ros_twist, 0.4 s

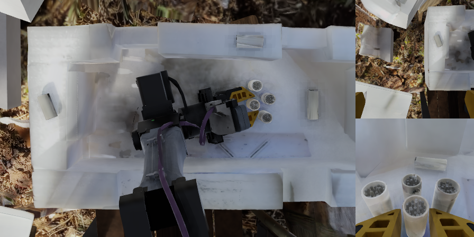R 384 -220 28, 23 -94 -26, -97 -25 2, 22. L 275 200 389, 48 2 -88, 1 -100 -1, 93. Camera 442 -113 869, -10 3 -99, 0 -100 -3

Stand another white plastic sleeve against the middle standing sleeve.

right_twist: {linear: {x: -0.001, y: 0.009, z: 0.006}, angular: {x: 0.02, y: -0.01, z: 0.00}}
right_gripper: {position: 0.030}
left_twist: {linear: {x: 0.000, y: 0.000, z: 0.000}, angular: {x: 0.00, y: 0.00, z: 0.00}}
left_gripper: {position: 0.093}
